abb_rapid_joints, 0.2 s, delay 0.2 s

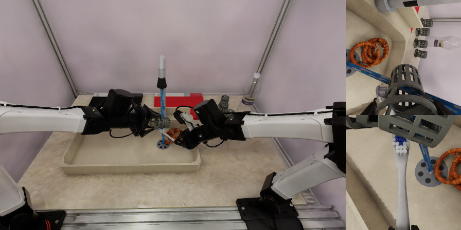R joints 48 77 45 -12 -12 13, 222 -99 127, 31 67 -68, 70 -64 -31, 12. L joints -53 97 65 2 5 -87, 287 -10 174, 44 -74 -51, 26 -44 86, 57. Camera -199 -35 638, 75 -7 -66, -7 -100 2
T_ROB_R: MoveAbsJ [48.1,77.1,45.0,-11.9,-12.2,12.6], vmax, fine, tool0;
T_ROB_R: g_MoveTo 12.3;
T_ROB_L: MoveAbsJ [-53.0,97.5,64.6,2.2,5.4,-86.7], vmax, fine, tool0;
T_ROB_L: g_MoveTo 57.1;

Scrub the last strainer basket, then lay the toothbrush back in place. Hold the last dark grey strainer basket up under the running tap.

T_ROB_R: MoveAbsJ [48.1,63.5,36.2,-17.6,-9.6,10.5], vmax, fine, tool0;
T_ROB_R: g_MoveTo 0.0;
T_ROB_L: MoveAbsJ [-52.9,97.5,64.8,1.9,5.0,-86.6], vmax, fine, tool0;
T_ROB_L: g_MoveTo 16.6;
